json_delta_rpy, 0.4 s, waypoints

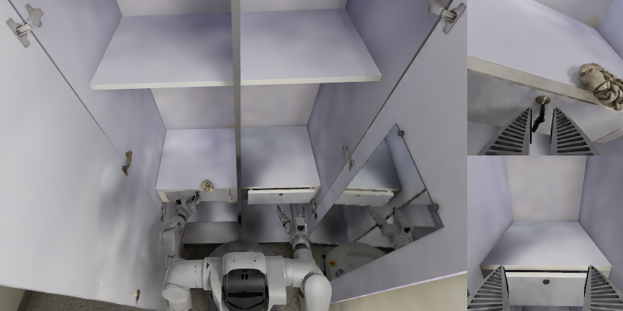R 363 -254 163, 94 1 -34, 1 -100 1, 119. L 525 278 -44, 79 -21 -57, 1 -93 36, 32. Camera -144 10 1375, 57 2 -82, -1 -100 -3

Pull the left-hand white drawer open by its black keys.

{"left": {"position": {"x": 10.0, "y": -0.3, "z": -3.6}, "rotation": {"roll": 0.0, "pitch": -0.5, "yaw": 0.1}, "grip": 0.00}}
